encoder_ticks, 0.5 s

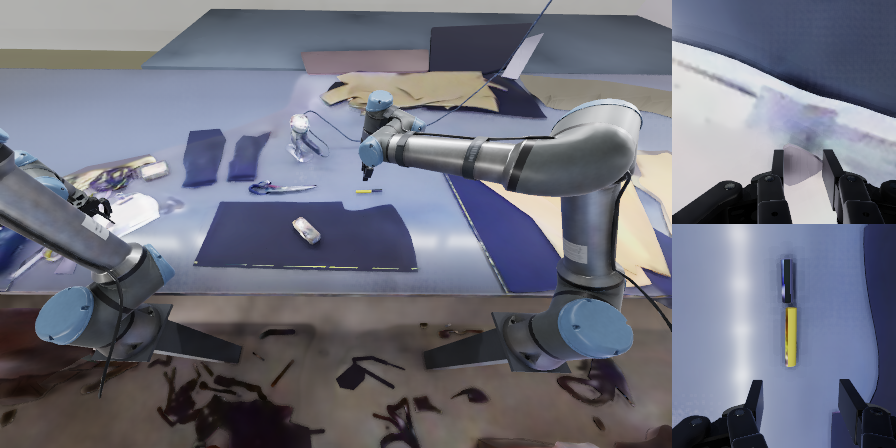R joints -41 -128 -71 -67 89 135, 593 -122 123, 5 3 -100, -100 -6 -5, 52. L joints -35 -100 -127 -44 90 169, 366 881 46, 0 -1 -100, -90 43 0, 28. Camera -112 -14 770, 57 1 -82, 2 -100 1
1585,587,1241,1281,3057,3585,52,1644,910,603,1550,3067,3970,28

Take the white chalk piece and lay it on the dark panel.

1660,655,1102,1519,2978,3565,52,1530,979,718,1206,3033,3880,0
